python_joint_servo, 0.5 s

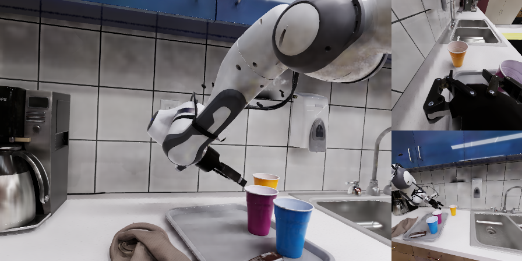R joints 22 55 0 -68 -56 97 -56, 723 60 115, 11 -84 -52, -99 -13 -1, 87. Camera -78 425 316, 96 -26 -5, -25 -97 6
arm.servo_j([0.384, 0.965, -0.005, -1.188, -0.973, 1.686, -0.981])
arm.gripper.move(0.087)

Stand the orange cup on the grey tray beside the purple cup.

arm.servo_j([0.323, 0.905, -0.025, -1.304, -1.034, 1.840, -1.023])
